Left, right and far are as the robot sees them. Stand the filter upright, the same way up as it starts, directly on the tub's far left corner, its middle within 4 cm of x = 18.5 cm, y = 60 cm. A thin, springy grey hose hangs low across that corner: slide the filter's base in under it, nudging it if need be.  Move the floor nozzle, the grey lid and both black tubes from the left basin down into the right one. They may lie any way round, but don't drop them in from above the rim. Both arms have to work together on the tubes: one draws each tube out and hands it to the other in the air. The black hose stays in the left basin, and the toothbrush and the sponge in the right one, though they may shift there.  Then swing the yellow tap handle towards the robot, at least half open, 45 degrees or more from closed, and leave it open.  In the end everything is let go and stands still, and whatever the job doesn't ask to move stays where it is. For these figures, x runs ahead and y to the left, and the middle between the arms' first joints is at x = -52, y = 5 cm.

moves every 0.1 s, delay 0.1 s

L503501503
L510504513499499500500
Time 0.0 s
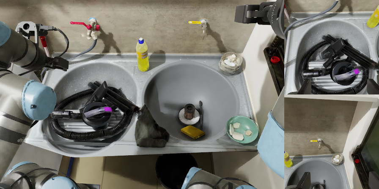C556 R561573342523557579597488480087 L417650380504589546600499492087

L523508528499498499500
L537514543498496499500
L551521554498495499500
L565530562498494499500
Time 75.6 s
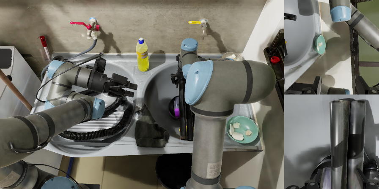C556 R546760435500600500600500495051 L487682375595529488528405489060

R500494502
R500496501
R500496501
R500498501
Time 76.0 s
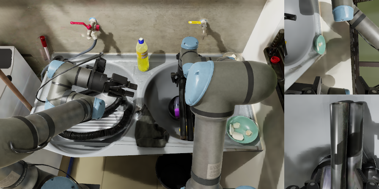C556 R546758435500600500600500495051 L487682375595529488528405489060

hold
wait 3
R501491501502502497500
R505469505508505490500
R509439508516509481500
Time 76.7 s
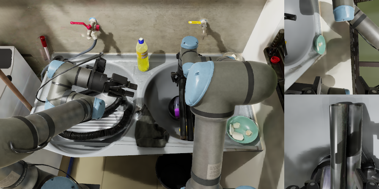C556 R547756435503600502600497493051 L487682375595529488528405489060

R512417507522512477500
R510414504523513479500
R507435501518510486500
R502468500509505493500
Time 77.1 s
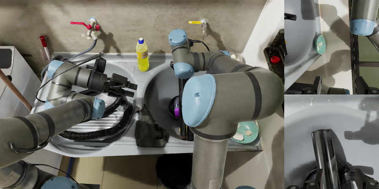C556 R550729438529593524594476476051 L487682375595529488528405489060

R501492499502501498500
hold
hold
hold
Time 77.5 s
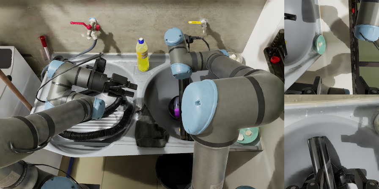C556 R551724438534590527593474472051 L487682375595529488528405489060

R501496505502502499500
R503483517509505495500
R504463534518510490500
R503444546527514486500
R500428549533518486500
R496418543538520487500
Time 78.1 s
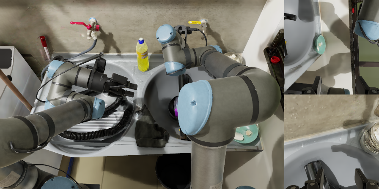C556 R552709450549576542584472454051 L487682375595529488528405489060

R492415532539520490500
R489422520537519493500
R489437510530515496500
R492461503520510498500
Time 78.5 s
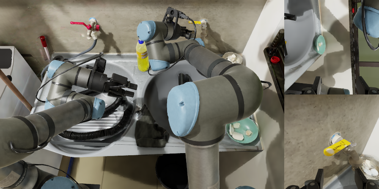C556 R550679461569545557567491426051 L487682375595529488528405489060

R496484500509504499500
R499498500
R499502501
R499503501
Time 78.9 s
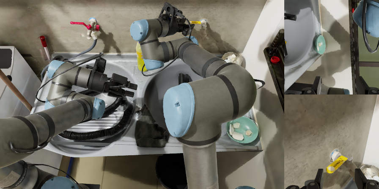C556 R548671461573537558562500422051 L487682375595529488528405489060

R499503501
R500503500
hold
hold
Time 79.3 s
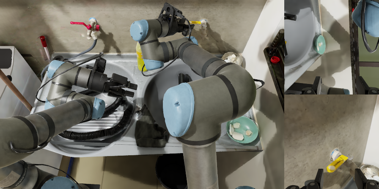C556 R548672461573537558562500422051 L487682375595529488528405489060

hold
R504503503500500500506
R509506506500500500506
R512507509500500500506
R513507510
R512506510
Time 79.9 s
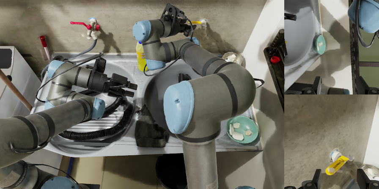C556 R551674463573537558562500422058 L487682375595529488528405489060

R513506510
R512506509
R511505508
R507503499500498500500
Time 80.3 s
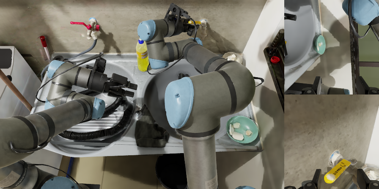C556 R555676467573537558562500422058 L487682375595529488528405489060

R505500491500496500500
R504500484500494500500
R505496484500494501500
R507497484500493500500
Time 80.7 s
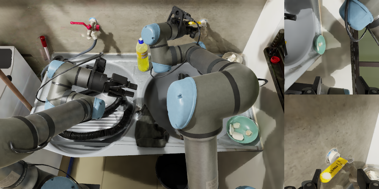C556 R557678464569537561566499425058 L487682375595529488528405489060

R509497485500491500500
R509498485501489500500
R507497489501491500500
R508497490501491500500
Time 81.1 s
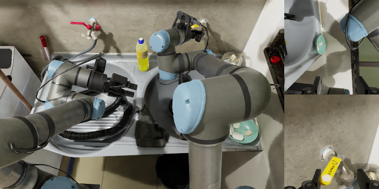C556 R559678459562538569575500433058 L487682375595529488528405489060

R510497491500490500500
R513498488500487500500
R510498491500490500500
R511498493501490500500
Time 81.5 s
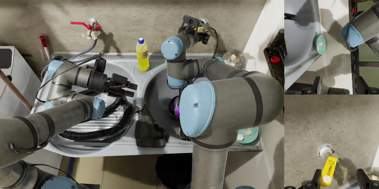C556 R562678455552538577583500444058 L487682375595529488528405489060

R512498494501490500500
R516499493501488500500
R512499494500490500500
R506494492500494500530
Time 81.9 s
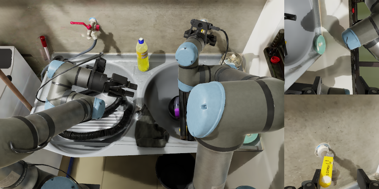C556 R567679453540538584590500457058 L487682375595529488528405489060

R499489490500498500530
R496486488501500500528
R495487488500500500516
R495488487
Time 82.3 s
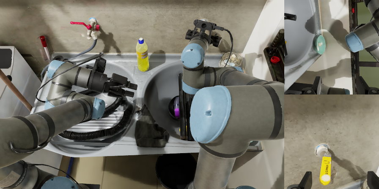C556 R567676450538538584591500459086 L487682375595529488528405489060

R494487487
R494487487
R495487488
R497491491
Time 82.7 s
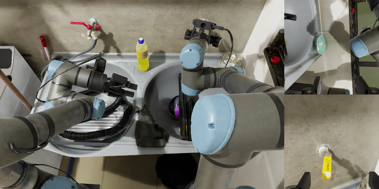C556 R565672445538538584591500459087 L487682375595529488528405489060

R498495495
R499498498
R500498499
R501498499
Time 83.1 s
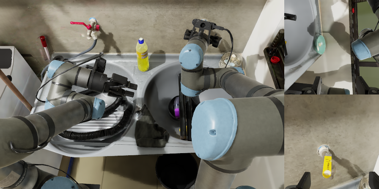C556 R564671444538538584591500459087 L487682375595529488528405489060

R501498499
hold
hold
hold
hold
